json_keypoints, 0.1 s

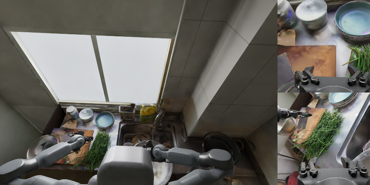R 316 0 423, 16 76 -63, 50 -62 -61, 61. L 467 386 349, 54 13 -83, 3 -99 -13, 89. Camera -58 -62 1542, 68 0 -73, 3 -100 3
{"right": {"points": [296.8, -90.3, 498.8, 295.9, 25.4, 447.2, 336.7, -24.5, 398.2]}, "left": {"points": [402.4, 371.2, 449.3, 468.7, 332.6, 342.2, 465.1, 440.4, 356.4]}}

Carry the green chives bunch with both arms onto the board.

{"right": {"points": [284.2, -17.7, 476.7, 281.1, 99.2, 428.4, 315.4, 50.8, 375.0]}, "left": {"points": [374.8, 345.1, 446.8, 438.7, 301.9, 339.8, 436.4, 410.8, 350.5]}}
